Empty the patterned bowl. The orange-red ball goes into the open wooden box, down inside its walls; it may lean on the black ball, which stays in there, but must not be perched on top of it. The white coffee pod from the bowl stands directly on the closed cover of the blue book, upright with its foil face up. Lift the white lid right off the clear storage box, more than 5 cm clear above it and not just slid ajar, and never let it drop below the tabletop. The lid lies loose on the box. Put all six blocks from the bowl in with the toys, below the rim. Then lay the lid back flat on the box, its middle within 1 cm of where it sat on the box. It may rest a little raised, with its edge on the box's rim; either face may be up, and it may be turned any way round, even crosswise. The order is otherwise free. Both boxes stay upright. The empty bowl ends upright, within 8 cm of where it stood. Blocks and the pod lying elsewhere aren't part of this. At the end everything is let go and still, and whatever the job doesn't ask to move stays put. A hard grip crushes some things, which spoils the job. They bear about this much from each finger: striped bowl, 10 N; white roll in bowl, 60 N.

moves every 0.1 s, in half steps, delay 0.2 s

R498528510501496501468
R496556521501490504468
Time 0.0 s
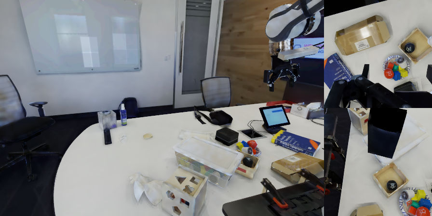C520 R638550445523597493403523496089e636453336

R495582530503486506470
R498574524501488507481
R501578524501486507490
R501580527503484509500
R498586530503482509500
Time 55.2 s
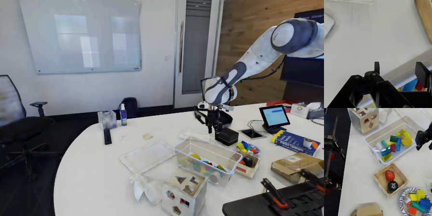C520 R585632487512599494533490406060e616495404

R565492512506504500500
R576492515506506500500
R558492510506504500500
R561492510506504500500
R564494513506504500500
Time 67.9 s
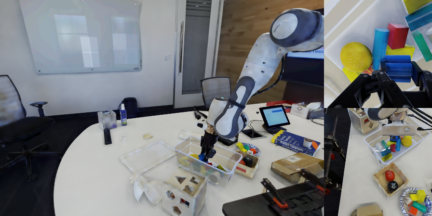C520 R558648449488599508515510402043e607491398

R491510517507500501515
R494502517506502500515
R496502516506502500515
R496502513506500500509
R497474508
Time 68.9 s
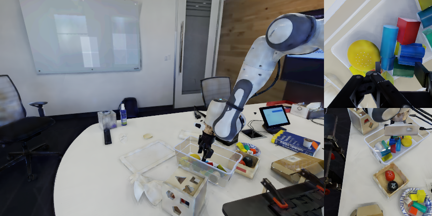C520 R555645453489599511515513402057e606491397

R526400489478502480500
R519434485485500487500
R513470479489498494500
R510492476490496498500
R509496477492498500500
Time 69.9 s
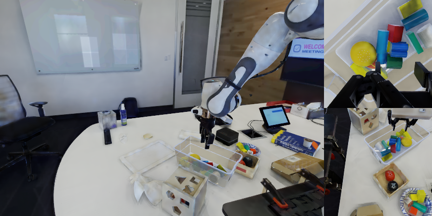C520 R558629453500600500515500401057e611481392

R501492499
R501492499
R500494500
hold
hold
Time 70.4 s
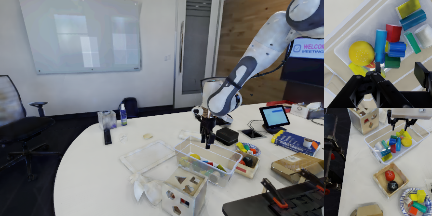C520 R559628452500600500516500401057e612480391

hold
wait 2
R525504517500500497492
R551506532500500497492
R572508545501500496494
R584508555
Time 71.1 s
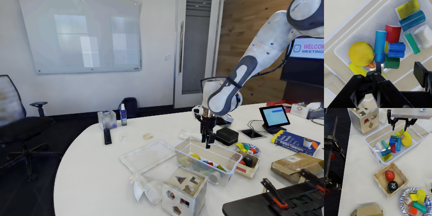C520 R561628453500600499516499401049e613480392

R587510557504498496500
R583510556504498496500
R581510557504498496500
R579510560504496496500
R577512562504496496500
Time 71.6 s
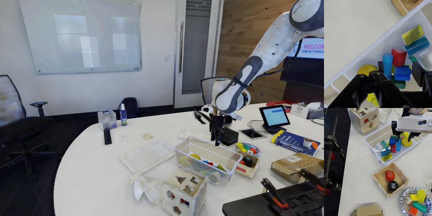C520 R577629461502600500515499401050e618480393

R577514564506496494500
R579516566504496493500
R577520567504496493500
R579522569503496494500
R581526569503496494500
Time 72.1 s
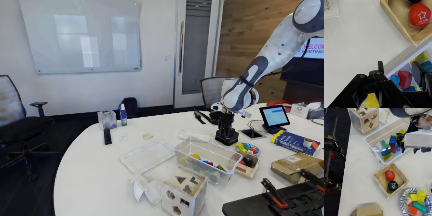C520 R594629470504600501516501401050e624481395

R580526567503494494500
R581528569501494493500
R581528569503494492500
R580528570503496492500
R577528567504496493500
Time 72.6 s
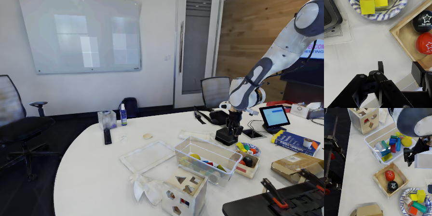C520 R608629478506600502517501401050e629483398

R572528564503496494500
R565528557503496494500
R553526551501496493500
R542526543501496493500
R531528537501496493500
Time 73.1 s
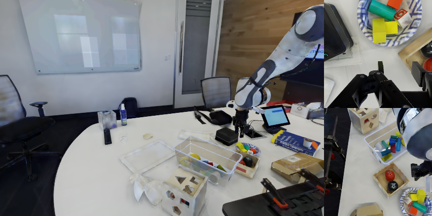C520 R621630486508600503517502401050e633486401

R527530533501496496500
R524532530501496496500e510536524
R525532529501496496500
R524532530503496494500
R522532528503496494500
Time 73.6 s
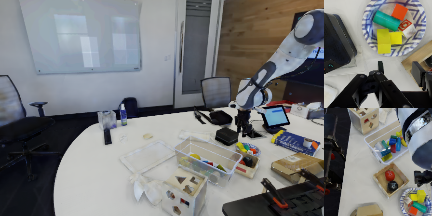C520 R626632489509600504518502402050e635488403

R520532528503496494500
R517528526501496496500
R513526524
R510524521
R510522518
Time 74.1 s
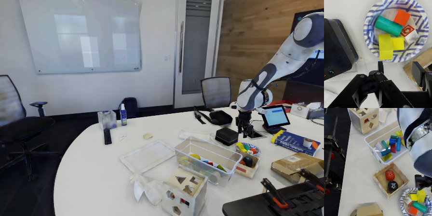C520 R627634491509599504518502402050e636490404

R508520517
R508520517
R507518516
R506516511
R504508507
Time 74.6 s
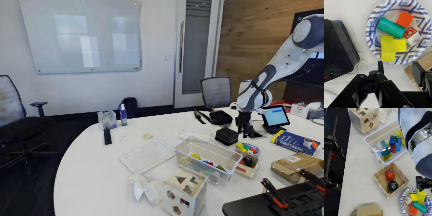C520 R628635492510599504520502402050e636492405

R503502503
hold
R499494499
R499496496
R499496496
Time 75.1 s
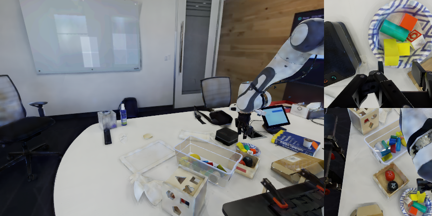C520 R629637494511599505520502402050e636494406

R499496496
R499496496
R499496496
R499496496
R499496496
R497526494
R496556493
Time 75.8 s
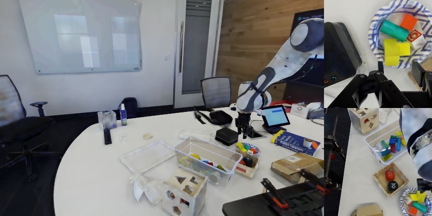C520 R629637494511599505520502402050e636494406

R499572493
R500580500
R500562511
R500540520506500500500
R498524524507500501500
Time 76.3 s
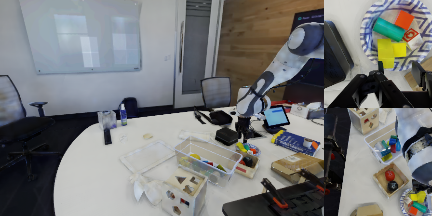C520 R629646490512599502519499402050e635497408

R497514523507500501500
R496512521507500501500
R497512520507500501500
R500530517
R503546511
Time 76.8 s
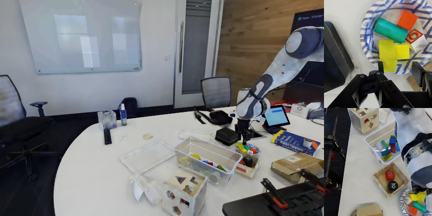C520 R629647492512599503519501402050e635500409

R504552507
R504550507
R503534509
R501518507
R500504506500500500460
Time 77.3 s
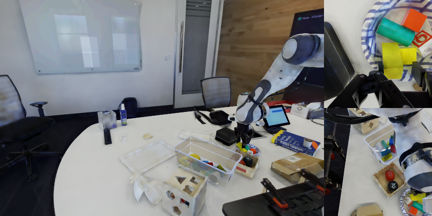C520 R629654492511599504519502402050e635505411

R500498506500500500460
R500496503500500500460
R500498500500500500463
R500500497500500500472
R500500497500500500473
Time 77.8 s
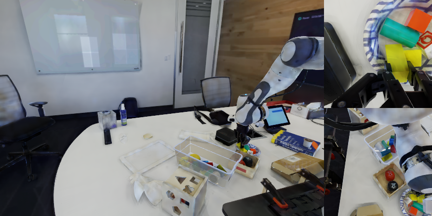C520 R629655494511599505519503402028e635506412

R500482497500500500473
R500464497
R494440494
R490416490
R483394477
R475380463
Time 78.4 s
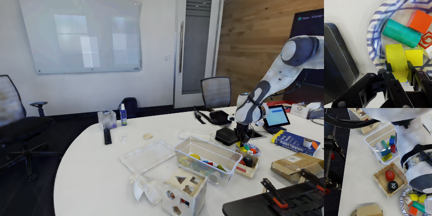C520 R629650496511599507519505402028e634503410

R481404457493500501490
R486434457492500500490
R495464460493502501490
R496484465493502501490
R497490469493502501490
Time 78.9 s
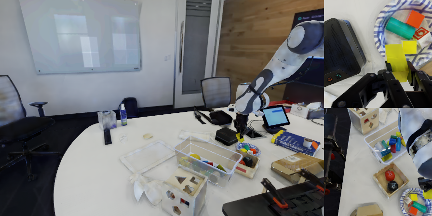C520 R626637495512599508520505402028e634495406

R496488473494502503490
R497486480
R497484486
R500488492
R501494496
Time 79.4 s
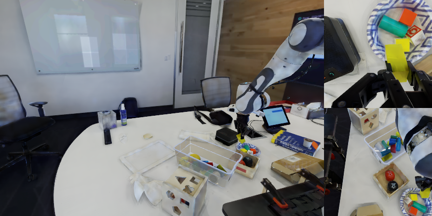C520 R626637492512599505519503402028e634493405

hold
R499504501
R499506504
R499504504
R499504504
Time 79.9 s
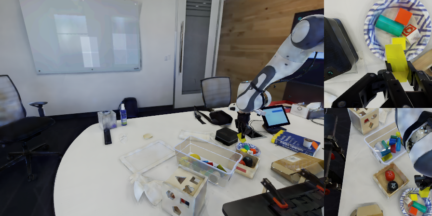C520 R626636491511599504518502402028e635491404

R500504506
R500504506
R500504506
R500504506
R475492497503498497490
R448480490506498494490
R424468482509496492490
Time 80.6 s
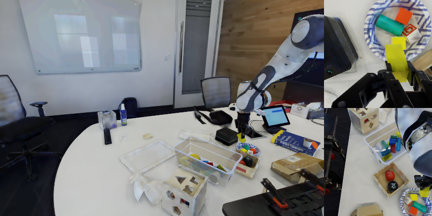C520 R626636491511599504519502402028e633491404

R438468482509498492490
R441460477511500489490
R448456473513500487490
R444450471514500486490
R458458477511502489490
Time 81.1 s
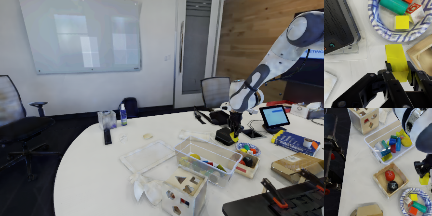C520 R610632488514599507523504403028e626488402

R454458476513502490490
R451456475513502490490
R441454471514500489490
R458462477513500490490
R452464474511500489490
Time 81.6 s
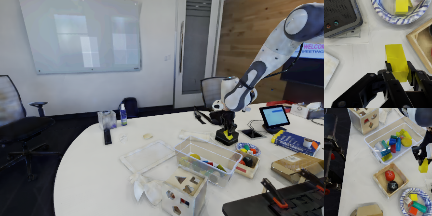C520 R597626484517598513526508404028e619484397

R448466473513502487490
R439466470513502487490
R430470468514500486490
R425472467514500486490
R425476470514500486490
